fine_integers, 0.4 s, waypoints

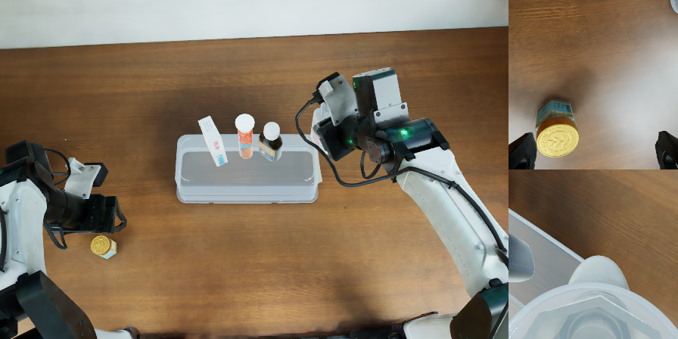R 401 -119 189, 51 31 -80, 52 -85 -1, 35. L 261 317 107, 4 -27 -96, -9 -96 27, 73. Camera 42 34 909, 36 -2 -93, -5 -100 0
40065,-11910,18932,-27227,-7587,-9013,3472,26114,31674,10682,28650,-1285,701,7339

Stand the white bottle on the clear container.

38308,-9126,19778,-26045,-9303,-9193,3052,25746,34504,10365,30092,987,-1285,7260
